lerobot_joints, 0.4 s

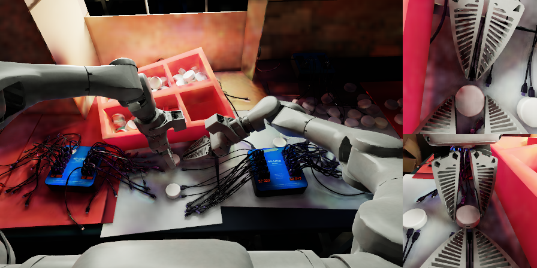R joints -26 -39 -85 -64 40 7 57, 518 23 34, -6 81 -59, 100 7 0, 8. L joints -9 35 112 -94 -63 55 -27, 510 78 34, 4 -17 -98, -97 -25 0, 47. Camera -34 -32 801, 65 0 -76, -2 -100 -2
{"right_j1.pos": -26.0, "right_j2.pos": -38.8, "right_j3.pos": -85.1, "right_j4.pos": -64.3, "right_j5.pos": 40.3, "right_j6.pos": 6.7, "right_j7.pos": 57.4, "right_grip.pos": 7, "left_j1.pos": -8.9, "left_j2.pos": 34.6, "left_j3.pos": 112.5, "left_j4.pos": -94.5, "left_j5.pos": -62.7, "left_j6.pos": 55.1, "left_j7.pos": -27.1, "left_grip.pos": 39}

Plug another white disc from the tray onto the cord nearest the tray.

{"right_j1.pos": -26.0, "right_j2.pos": -39.2, "right_j3.pos": -85.2, "right_j4.pos": -66.1, "right_j5.pos": 40.4, "right_j6.pos": 5.6, "right_j7.pos": 56.4, "right_grip.pos": 0, "left_j1.pos": -8.9, "left_j2.pos": 34.5, "left_j3.pos": 112.6, "left_j4.pos": -94.4, "left_j5.pos": -62.5, "left_j6.pos": 55.0, "left_j7.pos": -27.2, "left_grip.pos": 30}
